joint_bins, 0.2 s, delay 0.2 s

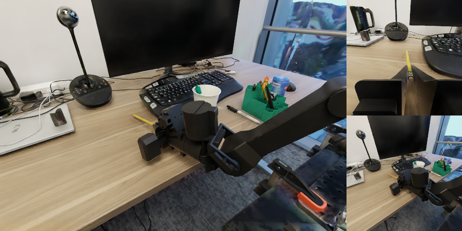R joints 30 161 106 45 18 2, 619 299 37, 96 20 -18, 21 -98 2, 5. Camera 244 450 329, 74 -41 -54, -49 -87 -2

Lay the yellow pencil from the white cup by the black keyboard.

128 128 127 129 128 128 70
